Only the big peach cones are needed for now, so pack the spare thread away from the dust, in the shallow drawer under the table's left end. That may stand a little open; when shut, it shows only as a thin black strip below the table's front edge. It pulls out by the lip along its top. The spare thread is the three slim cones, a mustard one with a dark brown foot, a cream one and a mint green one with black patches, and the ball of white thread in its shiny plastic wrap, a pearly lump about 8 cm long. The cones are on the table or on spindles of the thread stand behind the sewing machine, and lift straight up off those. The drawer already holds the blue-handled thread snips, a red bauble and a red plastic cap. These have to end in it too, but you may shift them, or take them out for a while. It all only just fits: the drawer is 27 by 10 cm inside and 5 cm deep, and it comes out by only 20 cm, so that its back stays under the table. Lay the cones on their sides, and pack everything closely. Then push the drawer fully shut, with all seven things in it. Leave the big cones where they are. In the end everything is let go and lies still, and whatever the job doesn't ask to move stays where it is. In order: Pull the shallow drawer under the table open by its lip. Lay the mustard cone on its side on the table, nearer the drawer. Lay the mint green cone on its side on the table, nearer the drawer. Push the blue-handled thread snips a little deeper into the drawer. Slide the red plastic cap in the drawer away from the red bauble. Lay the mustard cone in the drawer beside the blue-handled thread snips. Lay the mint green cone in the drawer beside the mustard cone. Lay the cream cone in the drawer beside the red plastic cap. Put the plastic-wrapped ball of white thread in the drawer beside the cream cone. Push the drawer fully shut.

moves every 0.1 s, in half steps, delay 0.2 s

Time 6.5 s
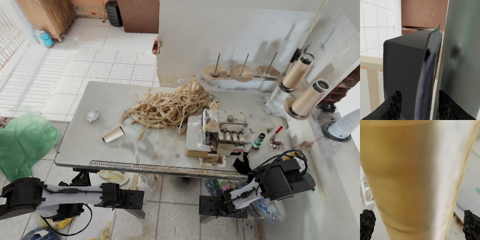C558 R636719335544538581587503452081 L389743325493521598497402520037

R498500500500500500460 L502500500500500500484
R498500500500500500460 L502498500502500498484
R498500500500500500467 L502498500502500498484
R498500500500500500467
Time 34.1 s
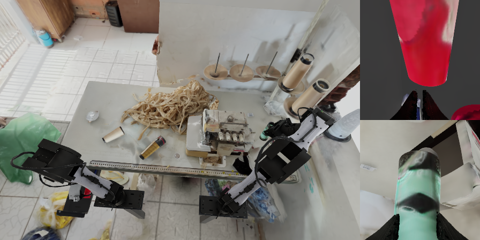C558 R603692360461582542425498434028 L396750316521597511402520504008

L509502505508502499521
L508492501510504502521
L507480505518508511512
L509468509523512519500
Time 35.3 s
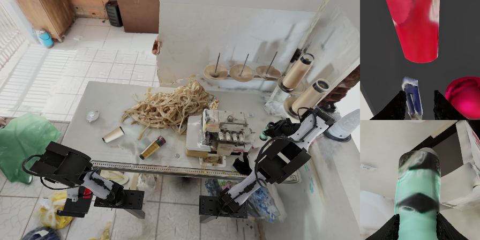C558 R603692360461582542425498434028 L395746317513598518401511510028

L499502504
hold
hold
hold
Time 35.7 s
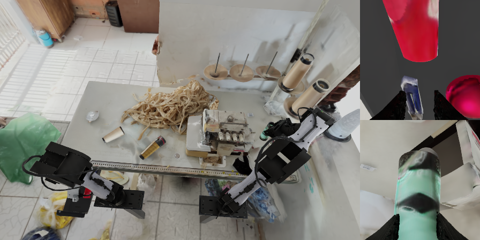C558 R603692360461582542425498434028 L395746317512597520401510511028

hold
L502480490492506499500
L505458481486512500500
L498436476483520507500
L488420475481526511500
L487434480488548514493
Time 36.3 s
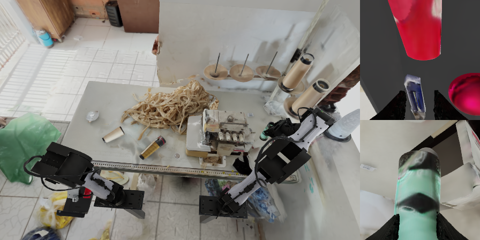C558 R603692360461582542425498434028 L395743317511598519401509513028

L496452484494566513493
L504472485501584510500
L502480488506596511500
L499482490510602515500
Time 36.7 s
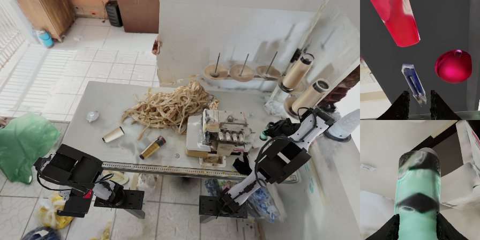C558 R603692360461582542425498434028 L393736316507598517406501533022

L495482493515604516500
L495482497517604518500
L496480501517606518500
L496482503519606519500
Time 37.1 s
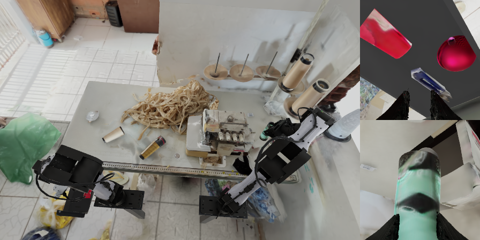C558 R603692360461582542425498434028 L394736313509598518431493572022

L496482503519604521500
L496482501522604523500
L496482503522604523500
L498482502522604525500
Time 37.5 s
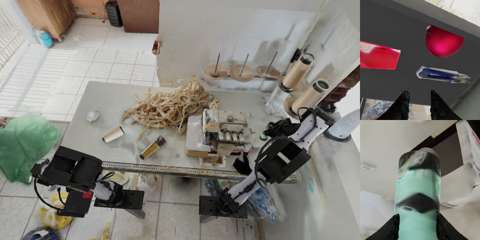C558 R603692360461582542425498434028 L393735312510597523480480596022

L499482504522604525500
L499484504522604527500
L499484504523604529500
L499484504525602531500
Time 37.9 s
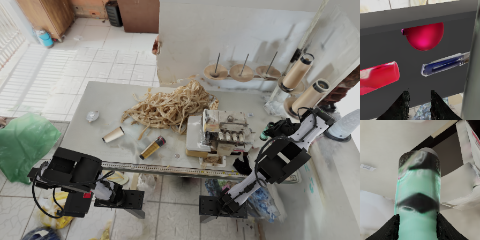C558 R603692360461582542425498434028 L393735311510596527529471591022

L501486504525602531500
L501486506525602531500
L503486506525602533500
L505488505525600533500
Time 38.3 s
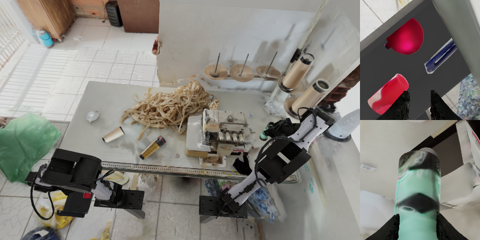C558 R603692360461582542425498434028 L391735311510594531567471568022

L505488505525598535500
L507490507523598535500
L509490509523598535500
L510500511525592533500
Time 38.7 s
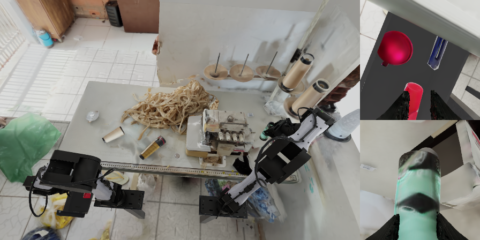C558 R603692360461582542425498434028 L390734311508593536594481527022

L510510511525584529500
L513534516523566517500
L511554523522552509500
L516564524518538501500
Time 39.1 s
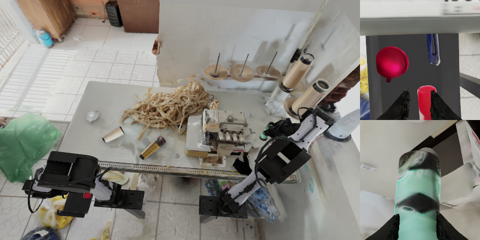C558 R603692360461582542425498434028 L390735311510591541599496484022

L516564524516530498500
L507540519512520500500
L500518516510514502500
L498502514509508503500
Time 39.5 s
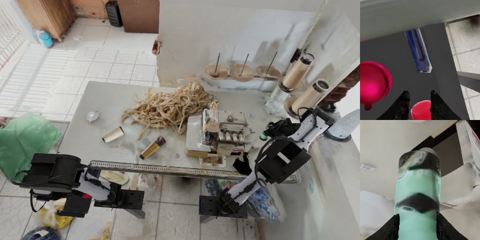C558 R603692360461582542425498434028 L393745313520588544594496466022

L502498514508506501500
L504498512506504497500
L506498511506502497500
L505500509503502495500
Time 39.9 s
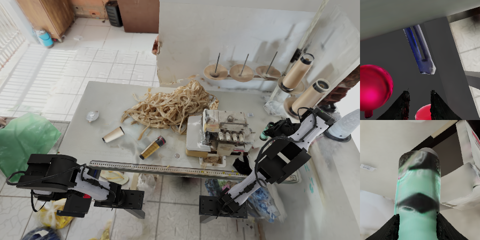C558 R603692360461582542425498434028 L392746313519587545593499463022

L505500507
L503500504
hold
hold
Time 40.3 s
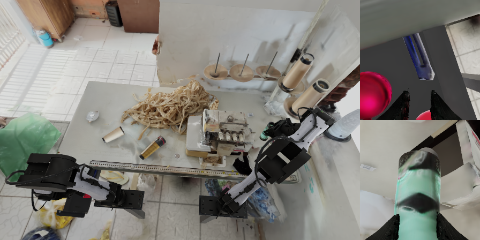C558 R603692360461582542425498434028 L393746315521586546592498461022

hold
L504508501500498502500
L509518507
L511524506
L515530504
L510528502
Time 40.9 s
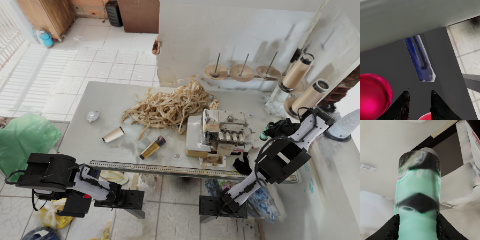C558 R603692360461582542425498434028 L394747315521586546592499461022

L508528501500496500500
L506520501
L508514499
L508508499
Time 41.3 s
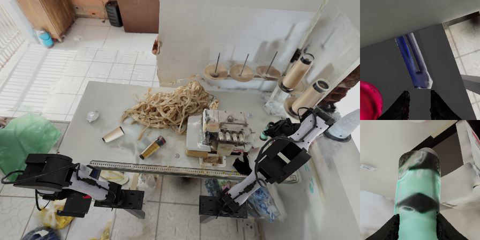C558 R603692360461582542425498434028 L395751316521586547592499460022

L510506499
L510506499
L510506499
L510504499
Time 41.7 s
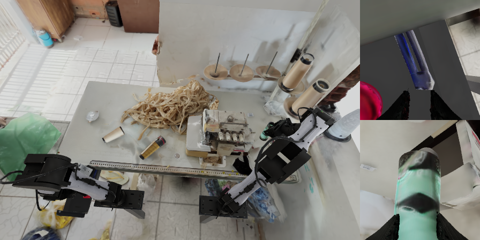C558 R603692360461582542425498434028 L395751316520586547592500461022

L510504499
L512502498
L512502498
L512500498
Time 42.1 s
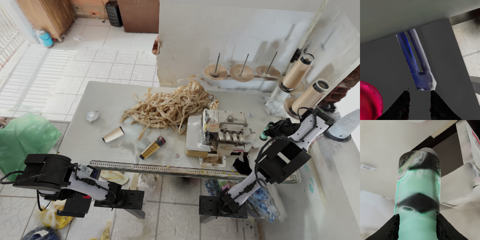C558 R603692360461582542425498434028 L394752316519586547592501462022

L512500498
L512500498
L506502501
L501504504
L499504506497502496491
L495502509497502496491
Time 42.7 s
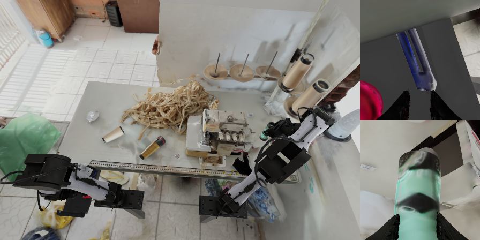C558 R603692360461582542425498434028 L394752316519586547593501463022

L489500510498502498495
L483500509
L477500508
L473500508
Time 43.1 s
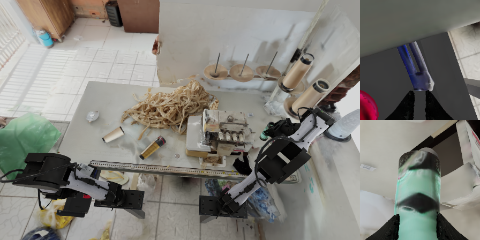C558 R603692360461582542425498434028 L396752317521586547592498462013

L473500506
L472500504
L471500498499494506514
L469498493499488506514
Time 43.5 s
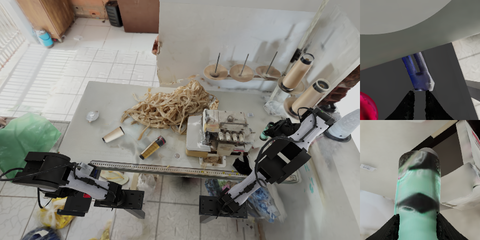C558 R603692360461582542425498434028 L396752318523585547592496462013

L474498490501476506508
L486496490500466502500
L487496492501472504500
L483496492497482507500
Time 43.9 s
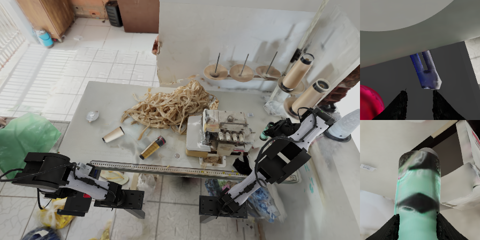C558 R603692360461582542425498434028 L394752318519584550595497470026

L485496494497492507500
L485496494497494507500
L485496494497496507500
L483496494497498507500
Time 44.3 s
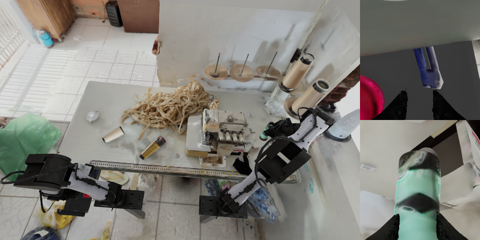C558 R603692360461582542425498434028 L394752318516584551597496477026

L487496494497498507500
L489496494
L489498496
L490498498
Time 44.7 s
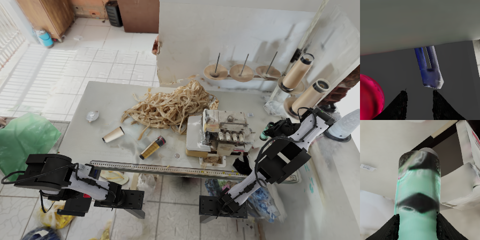C558 R603692360461582542425498434028 L394752317514585551597497478026

L490498500
L492498499
L492498501
L492498501
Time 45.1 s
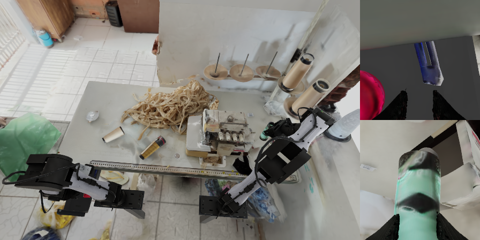C558 R603692360461582542425498434028 L394752317514585550598497478026

L492498501
L492498501
L492498501
L492498503
L492498503
L492498501
L494498501
L498478498502502500500
L503458493501502496500
L505446481497498492522
L514446472494496489522
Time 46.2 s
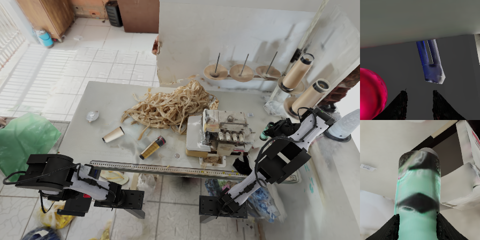C558 R603692360461582542425498434028 L392750316512586550598499479026

L521456452489488481512
L523464436484482476500
L515468423482478474500
L508468420482476476500
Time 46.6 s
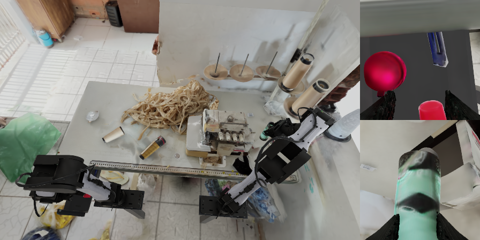C558 R603692360461582542425498434028 L390742310509587548599497488048

L512478446487486480500
L520488473492496485500
L527496494496504486500
L524498500499504490500
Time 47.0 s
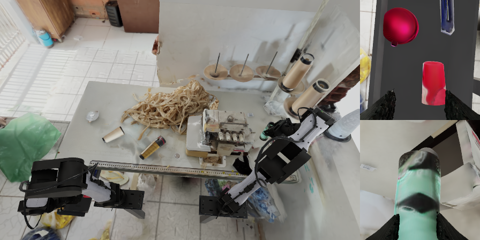C558 R603692360461582542425498434028 L388738300508590543600491501048

L520498501499506492500
L516498502499504492500
L514498500499504494500
L508498501
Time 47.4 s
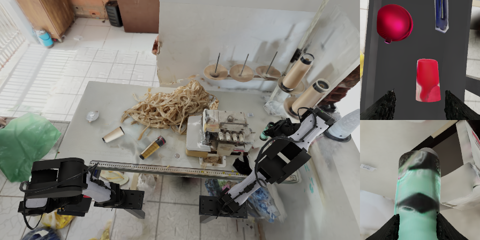C558 R603692360461582542425498434028 L389738300510590543599488501048

hold
hold
hold
hold
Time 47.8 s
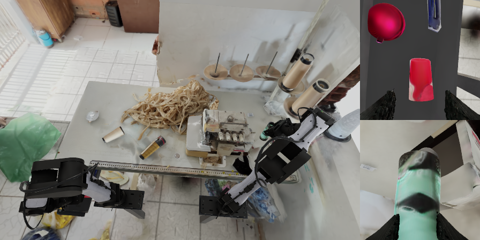C558 R603692360461582542425498434028 L391738300513590543599486500048

hold
L495500505495480495460
L495500509492458489460
L494500515489430481471
L496502517486410476493
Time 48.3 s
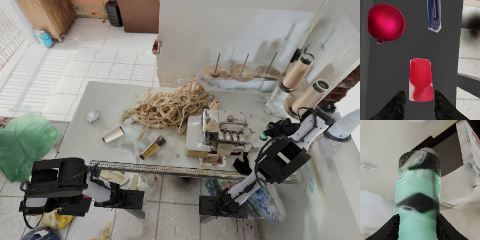C558 R603692360461582542425498434028 L391737301512590542599484504007

L501508520486398472500
L499510520484390472500
L495510519484388474500
L491510518484386474500
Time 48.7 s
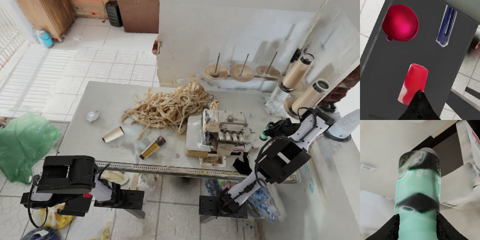C558 R603692360461582542425498434028 L392735304507592539586475543000

L488510516484384476500
L488512516482384476500
L487512518483386478500
L480512517485388482500
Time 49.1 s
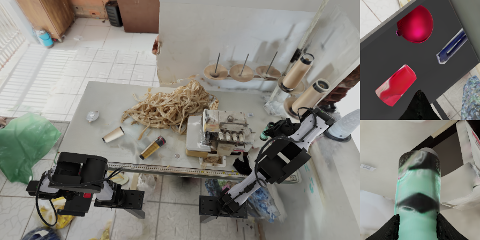C558 R603692360461582542425498434028 L393735307503594533557471577000

L480534515487404484500
L478554515492420487500
L481574511494440489500
L487586508495454491500
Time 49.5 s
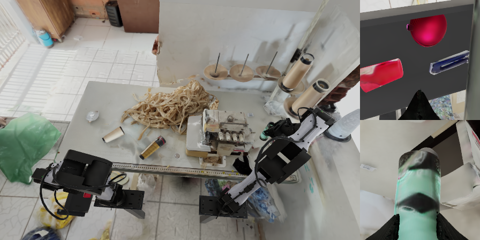C558 R603692360461582542425498434028 L394736311502597526511474596000

L486580498491468497500
L484572490490476503500
L483552470481472507500
L487536453473468506500
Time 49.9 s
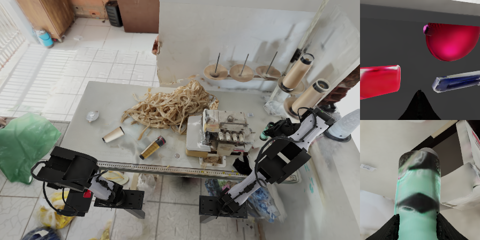C558 R603692360461582542425498434028 L395746312507597523494478597000

L487524439465468507500
L488522431463470508500
L491520427463476508500
L495516424463480508500
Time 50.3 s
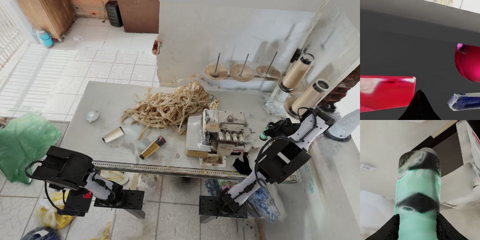C558 R603692360461582542425498434028 L394749307504599511484490598000

L500516431468486505500
L503516439476492504500
L506514446482496503500
L509514452486498500500
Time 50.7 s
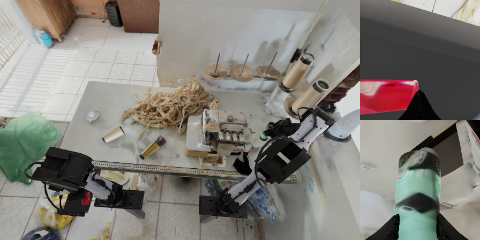C558 R603692360461582542425498434028 L392749300501600499479501598000

L507514465490500501500
L506514475492500501500
L509494493498506498500
L511476508503512495500
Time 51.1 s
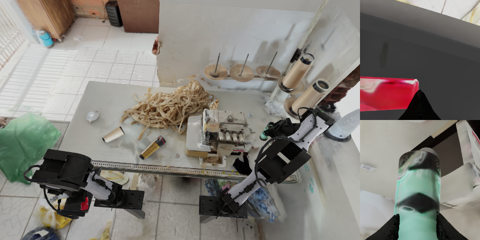C558 R603692360461582542425498434028 L393749295501600495479505598000

L504446514507532503500
L491424520510550515500
L483412521513572522540
L483408523514586524540
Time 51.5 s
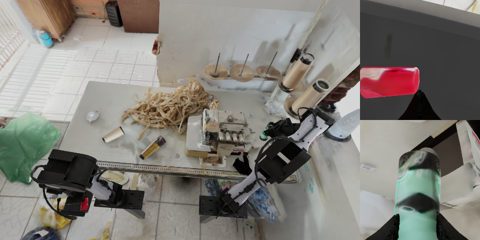C558 R603692360461582542425498434028 L393744295501600495487505599000

L489426520513594520526
L489440518513598516500
L490454514512596514500
L486456514513596516500
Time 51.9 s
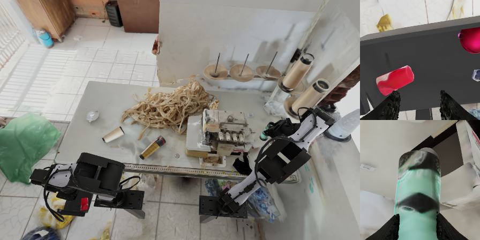C558 R603692360461582542425498434028 L390730298487599504527499596039

L482458513511582519500
L477462511511566519500
L479474511508544515500
L483486509508526511500
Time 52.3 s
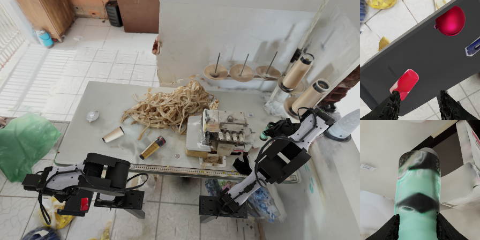C558 R603692360461582542425498434028 L389724298486598514564498577039

L485492508507512509500
L482494505505504507500
L481494505505502507500
L480494503505500507500
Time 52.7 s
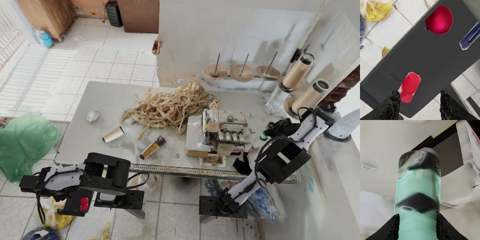C558 R603692360461582542425498434028 L389722299487598518575498566039

L480494503505498507500
L482496503503498508500
L486498502503498506500
L488498502
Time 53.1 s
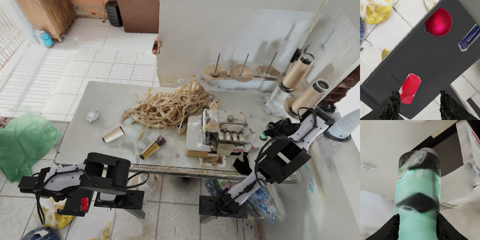C558 R603692360461582542425498434028 L389721299486597519575497566039

L490500500
L490500500
L494500499
hold
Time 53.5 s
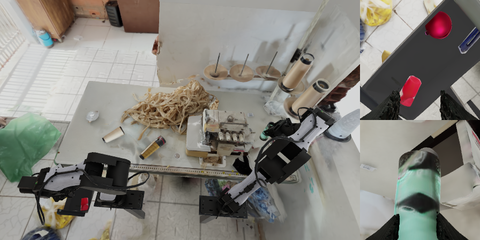C558 R603692360461582542425498434028 L388721299485597520575498566039

hold
hold
hold
L503484510501504510529
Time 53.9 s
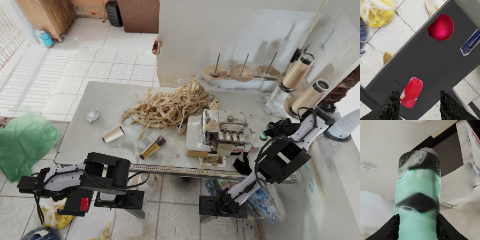C558 R603692360461582542425498434028 L387721299484597521575498566039

L507468521503508520529
L517444544507518533516
L530432566510526541500
L561446594515542530500
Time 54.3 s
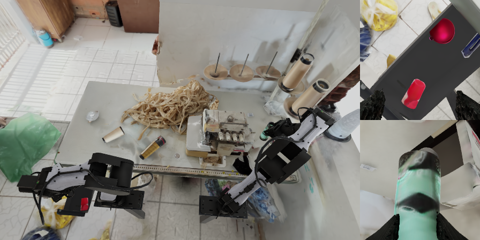C558 R603692360461582542425498434028 L385716301474594522577507564068

L587470610514552514500
L611500617509562493500
L622520613503566481500
L634526595498566476500
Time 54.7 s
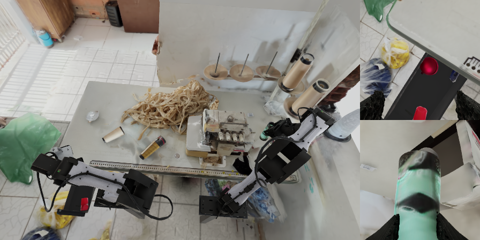C558 R603692360461582542425498434028 L392703321464584540590520539068

L640522582497566478500
L647518563495564479500
L651516548493564481500
L656512527489564481500
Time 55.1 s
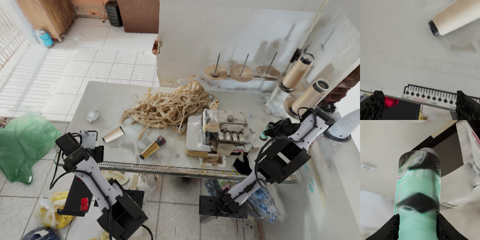C558 R603692360461582542425498434028 L410704337486585551599515503068

L658510513489564483500
L657504495488564486500
L655500483490564487500
L636498476490556489500
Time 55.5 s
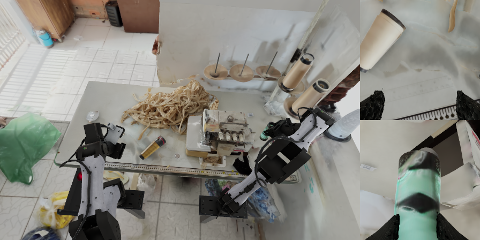C558 R603692360461582542425498434028 L439705344516587547590506458068

L617500472489550492500
L568500482491528495500
L531498491495510497500
L507498495
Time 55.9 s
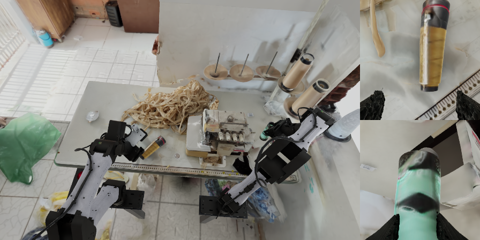C558 R603692360461582542425498434028 L458705342532587537574501433068

L502496498
L502496498
L504496497
L504496497
